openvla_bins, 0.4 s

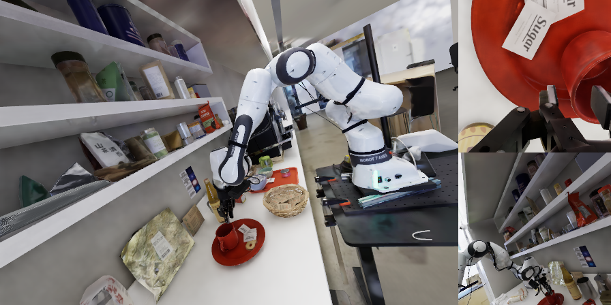R 0 316 756, 14 97 20, -49 25 -83, 37. Camera 547, -36 -91 -20

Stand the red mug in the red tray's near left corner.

130 138 129 129 128 128 109
